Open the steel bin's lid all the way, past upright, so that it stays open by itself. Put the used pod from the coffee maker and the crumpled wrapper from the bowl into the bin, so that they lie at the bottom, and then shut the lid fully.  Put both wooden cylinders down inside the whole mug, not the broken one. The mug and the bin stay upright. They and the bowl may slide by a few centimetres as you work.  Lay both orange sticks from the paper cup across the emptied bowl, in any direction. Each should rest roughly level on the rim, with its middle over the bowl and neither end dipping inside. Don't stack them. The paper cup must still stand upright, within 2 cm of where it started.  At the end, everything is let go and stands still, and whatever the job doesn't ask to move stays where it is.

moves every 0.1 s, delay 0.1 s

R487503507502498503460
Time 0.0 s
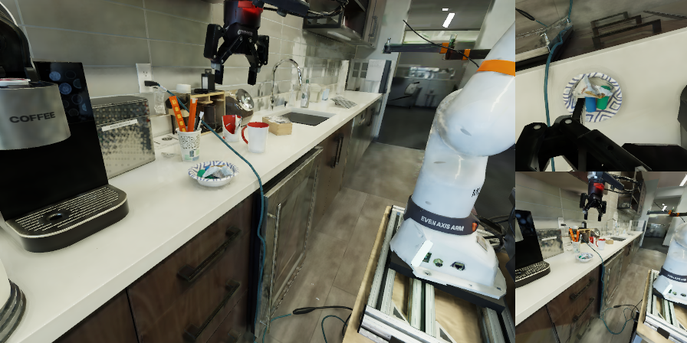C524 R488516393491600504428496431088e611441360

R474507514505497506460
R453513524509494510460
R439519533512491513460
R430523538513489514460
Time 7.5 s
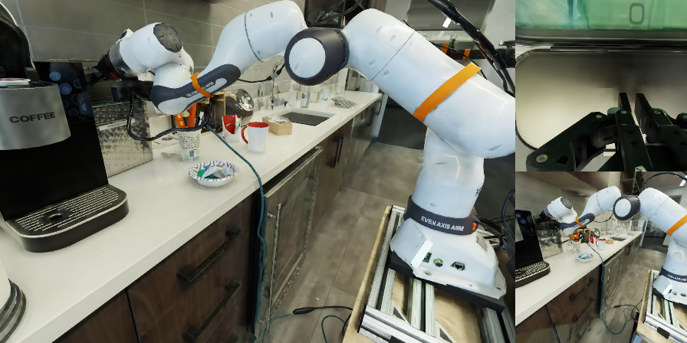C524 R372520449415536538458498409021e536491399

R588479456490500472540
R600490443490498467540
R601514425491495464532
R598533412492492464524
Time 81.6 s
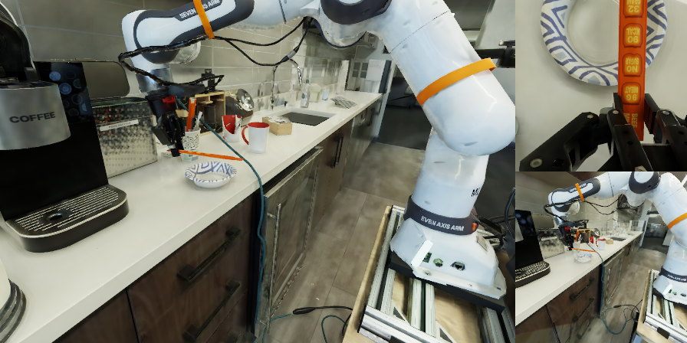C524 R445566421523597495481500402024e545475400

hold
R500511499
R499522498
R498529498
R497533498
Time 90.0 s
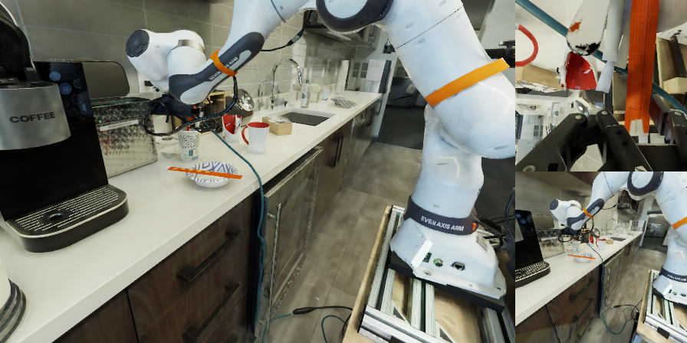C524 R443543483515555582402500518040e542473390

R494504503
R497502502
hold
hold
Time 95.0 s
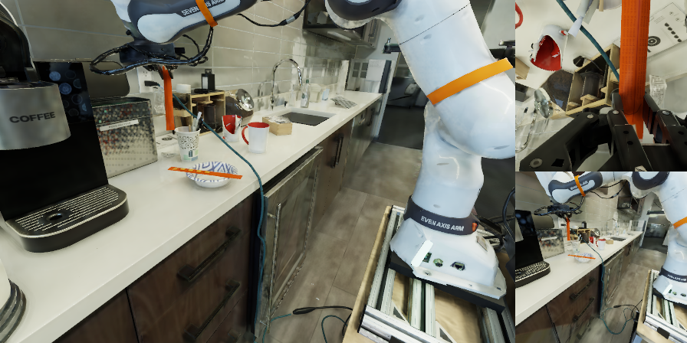C524 R426517457500573569402515485024e544470386

R497527452482474486490
R508533464481473485490
R516538472480471485490
R524543481478469486490
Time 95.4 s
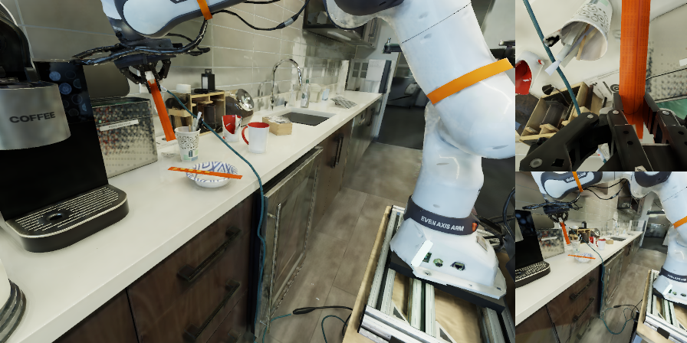C524 R425528443498585553413524458024e545469387

R530547486477467486490
R534549489476466486490
R536550489476466486490
R536550488476466487490
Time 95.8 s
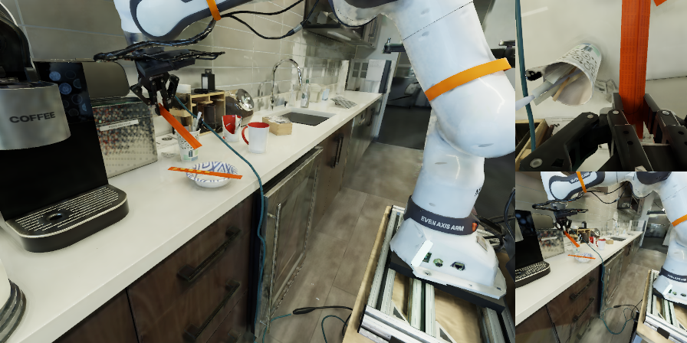C524 R433543438502596528435523427024e548467392

R535549487477466488490
R532547488478468488490
R530546489479470488490
R523537492483475490490
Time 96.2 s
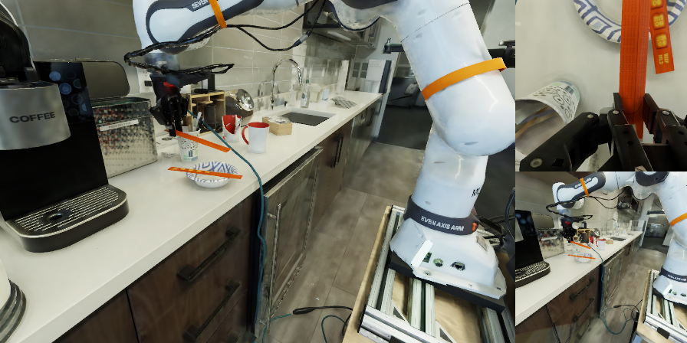C524 R443558434510599507464510407024e550468398

R517529495486481493490
R508515499492488497490
R502505502495493499490
R499498504498497500490
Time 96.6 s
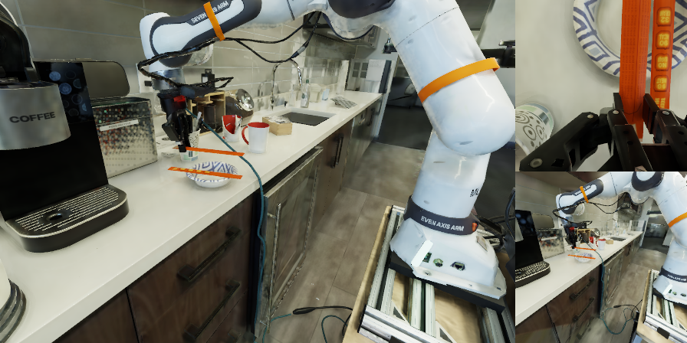C524 R447567431517599498479501402024e549471401

R498495505
R498495506
R498497507
R499498507
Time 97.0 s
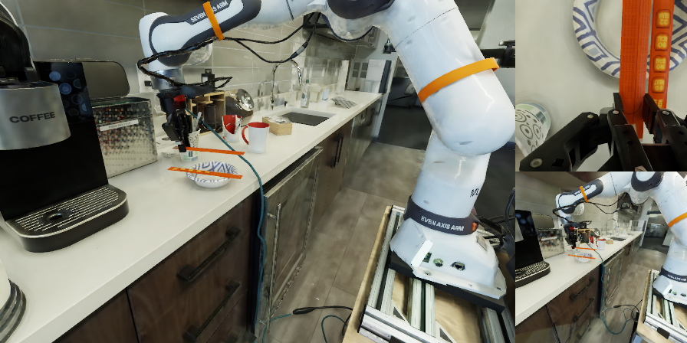C524 R447565431517598497480501402024e548471402

R500500505
R500501503
hold
hold
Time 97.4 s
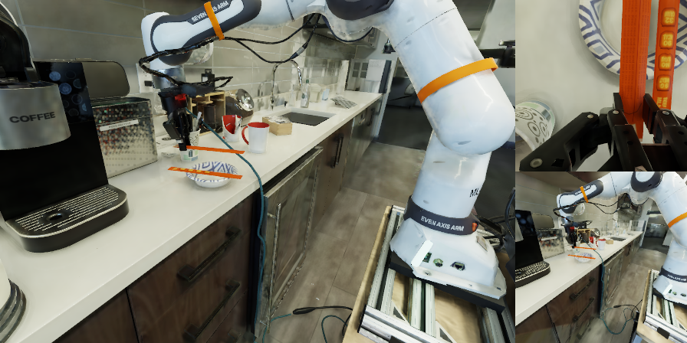C524 R447566433517599496480500402024e548472402

hold
hold
R501510501
R502521501501499500490
R502528502
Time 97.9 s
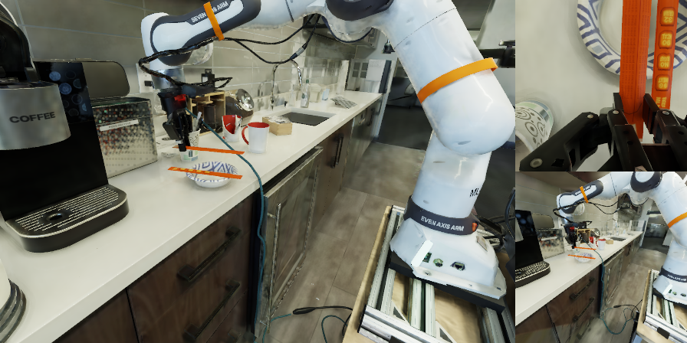C524 R447567432517598496481499402024e548473403

R501531503
R500528504
R500523505502499502490
R501519506503499502490
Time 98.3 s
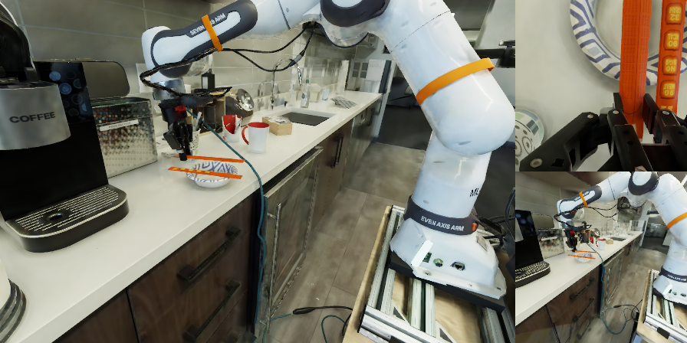C524 R447574431518598494481498402024e547475404

R501517506503499502490
R501512506504499502490
R501509506504499502490
R502506506504499502490
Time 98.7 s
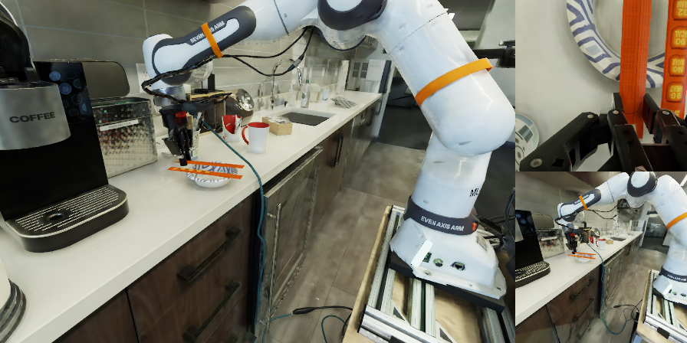C524 R447578431518598494481497402024e546476404

R502504506504499501490
R502504506504499501490
R502503506504499501490
R502503505503499501490
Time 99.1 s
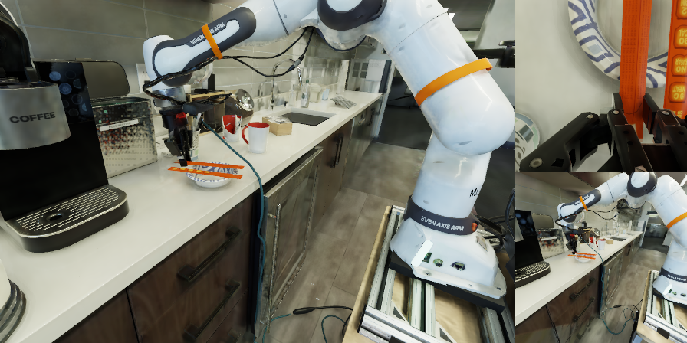C524 R447578432517598495481498402024e546476405

R502501503
R502499501
R502497499
R502497499
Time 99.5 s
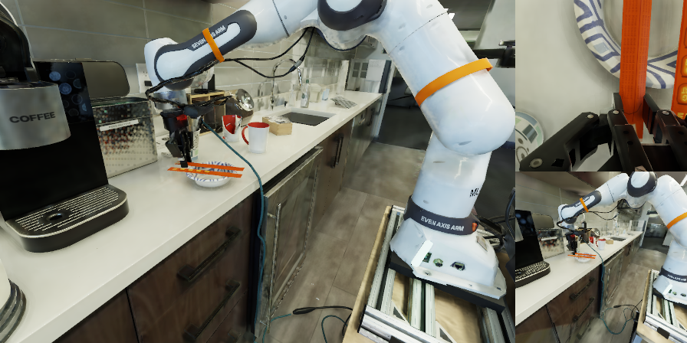C524 R447579433517599497482500402024e546476404

R502497499
R501498500
hold
hold
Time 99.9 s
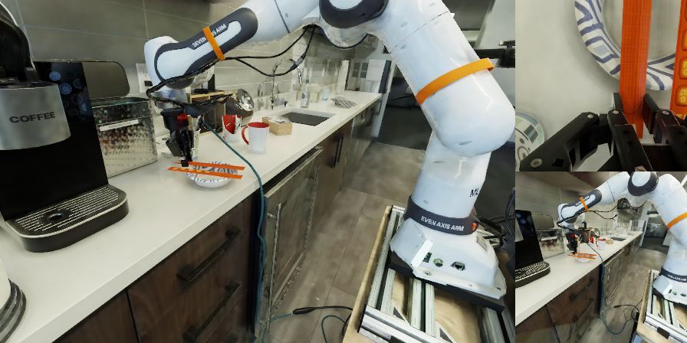C524 R448579433517599497482501402024e546475404

hold
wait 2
R499500499500500500516
R499500499500500500516
R499500499500500500516
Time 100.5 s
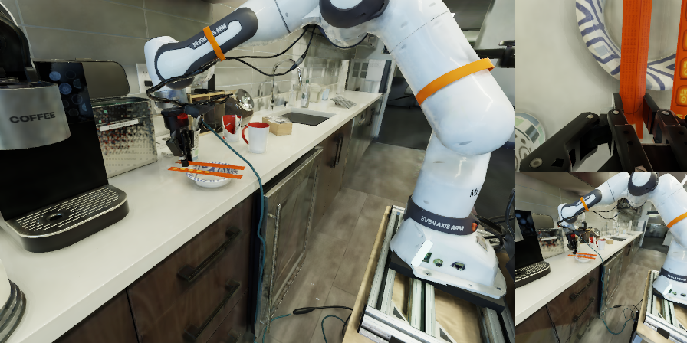C524 R448579433517599498482501402031e547475404

R499500499500500500509
R497486500
R495473501
R489458504500500505500
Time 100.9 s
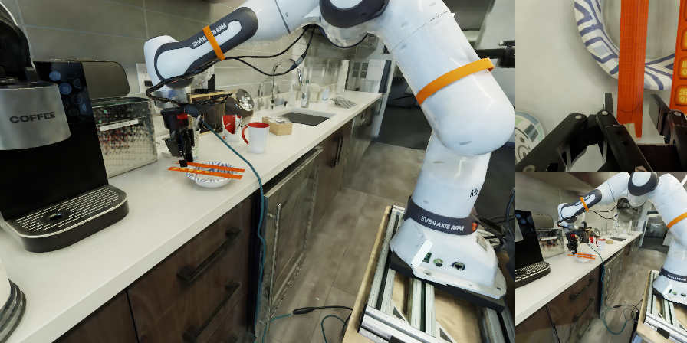C524 R447577433516599498482501402040e547474403

R486448507500500508500
R478438513500498518500
R471432518500497528500
R467429523501496536500
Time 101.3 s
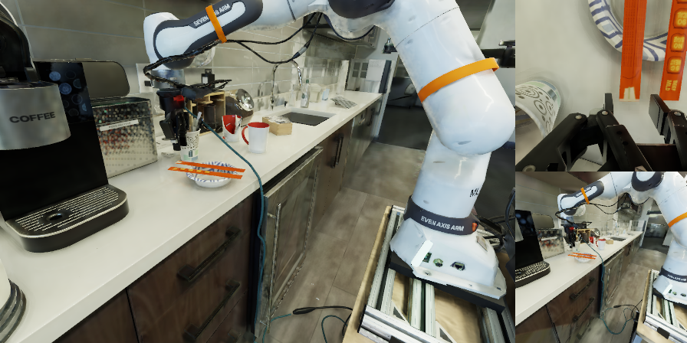C524 R439560437500600502483502401040e552468402

R471429525502495539500
R475434522502495539500
R477438519503495539500
R480447515503495539500
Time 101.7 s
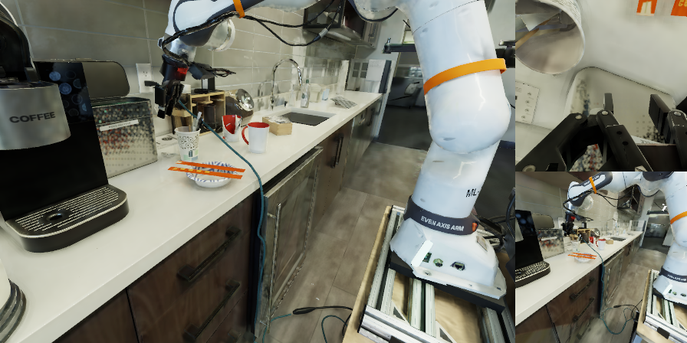C524 R426538446459591504488499401040e562460402

R482453514504495539500
R487463511504496536500
R490469511504496534500
R493477509503497527500
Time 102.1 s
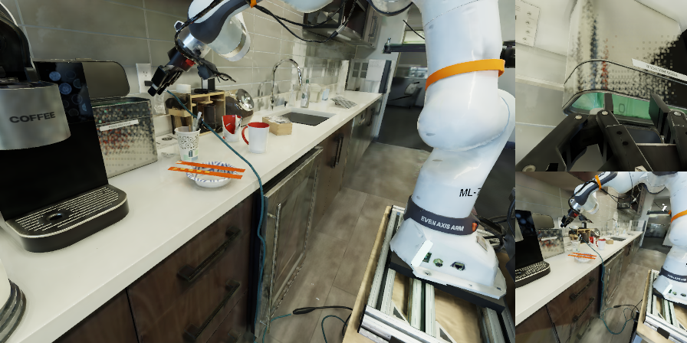C524 R420525450427568505493500400040e570457405

R492481509502498522500
R493487508500499514500
R493490507498499509500
R494491506498500506500
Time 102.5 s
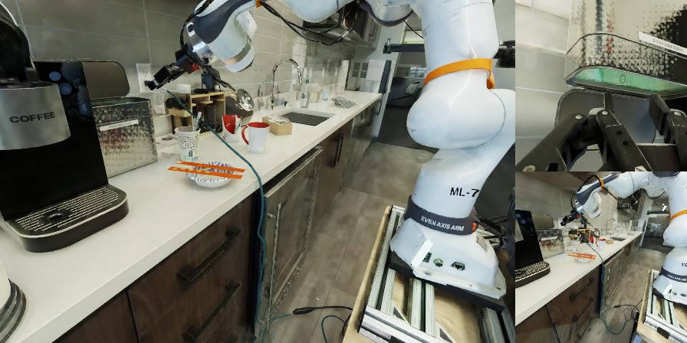C524 R420523451417556505495502400040e573458411

R495490505498500504500
R496489505498500504500
R496490505497500504500
R496491506498500503500
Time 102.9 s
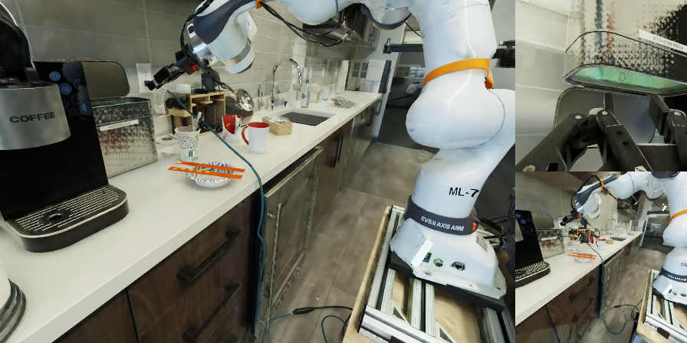C524 R419522451416554505495501400040e574459413

R496494506
R496496504
R497498501
R498499499
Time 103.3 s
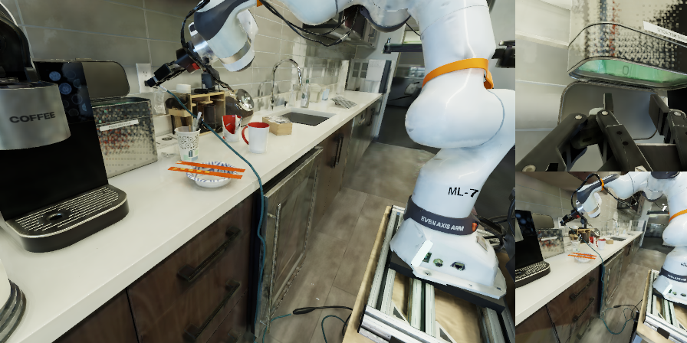C524 R418520453415553504495500400040e574460415

hold
hold
hold
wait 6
R487501509500500502540
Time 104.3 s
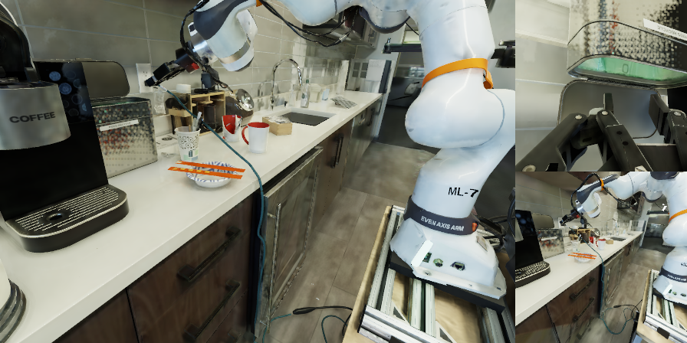C524 R418520453415553504495500400040e573461415

R474501520500499504540
R455502534500499507540
R441506545500498509536
R434509549500498509528
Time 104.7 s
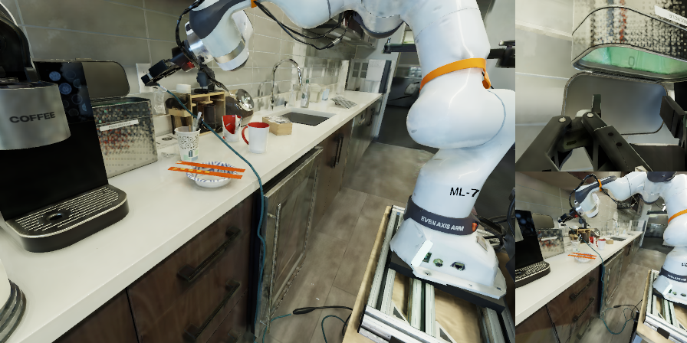C524 R410518458413549504496500400069e568467418

R432511551500498510519
R436511545500498508511
R441509539501499506500
R450507532501500504500
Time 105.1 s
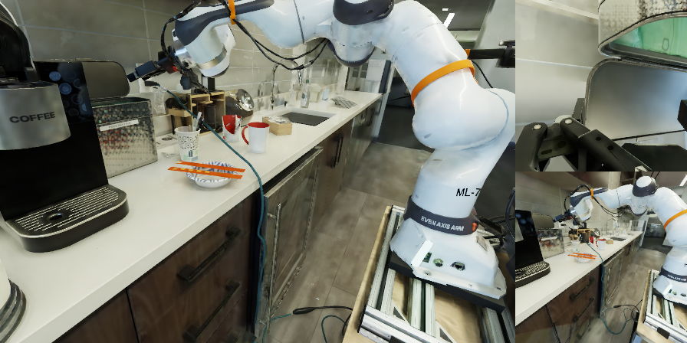C524 R394520469410543500499499400088e555482422

R456505527501501503500
R469504520
R481505516
R491507513
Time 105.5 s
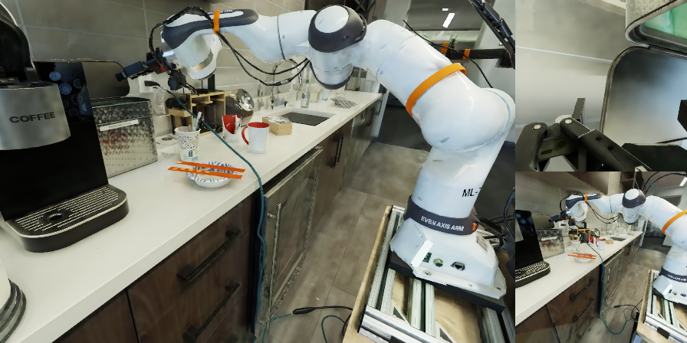C524 R384520472408540500501500400088e545494420

R496508512
R499509510499503498500
R500510509500502498500
R500509506
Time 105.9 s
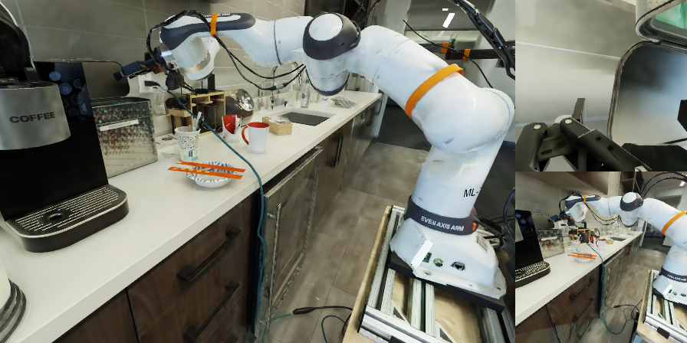C524 R383520474408540501499500400088e543498419

R499507503
R499504501
hold
hold
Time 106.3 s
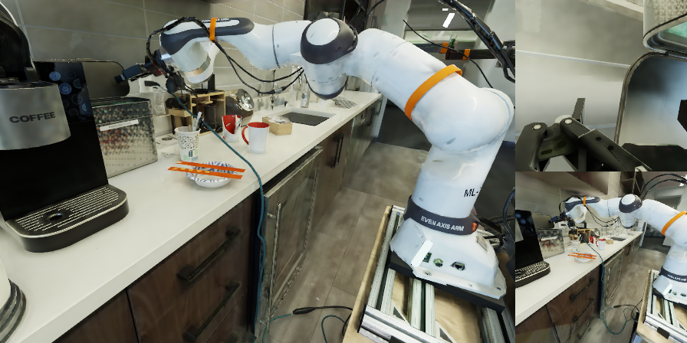C524 R383522475409541502498500400088e542500418

hold
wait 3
R497500493
R493500486
R489500480
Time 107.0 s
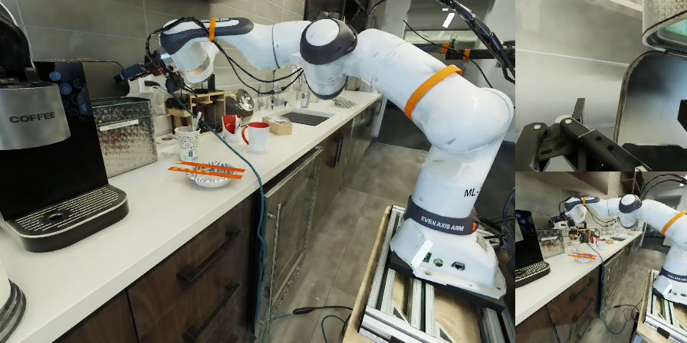C524 R382522474409541501499500400088e542500418

R487499477
R491498480
R496497485
R503497490
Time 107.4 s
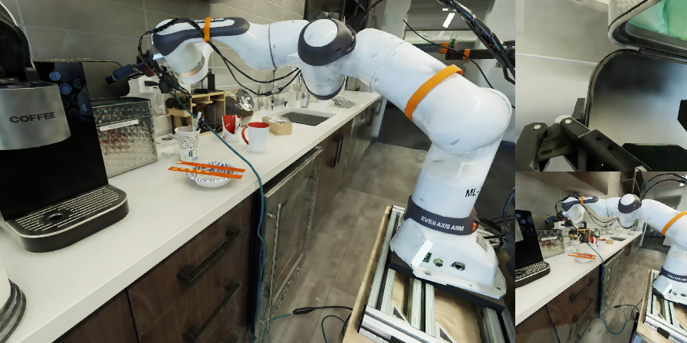C524 R379522468409541500500499400088e540500416

R508498488
R512498484
R517498480
R522498477
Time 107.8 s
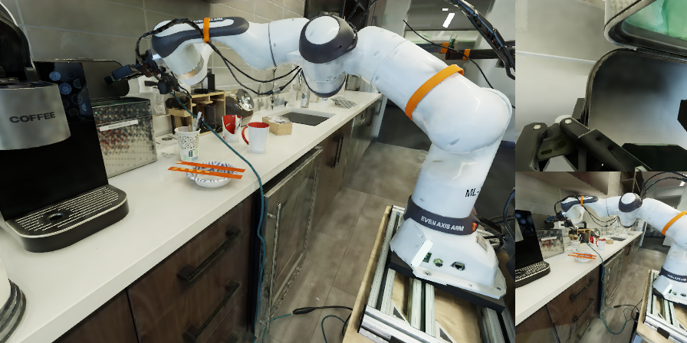C524 R380522467409540502498501400088e542497417

R526499474
R531500480
R535501487
R538504497500500498500
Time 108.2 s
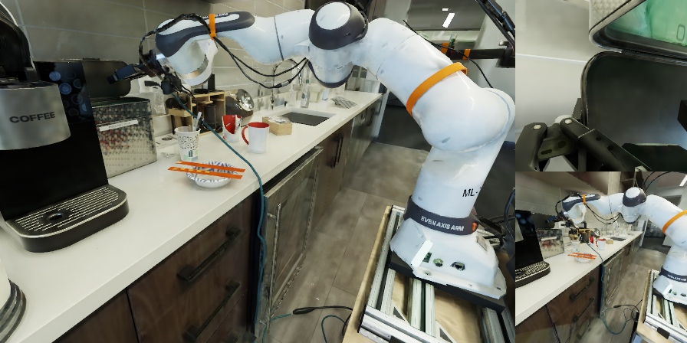C524 R385522464408540502498499400088e547491420

R540505504
R540512499501503492500
R539517490501506488500
R537518481501508485500
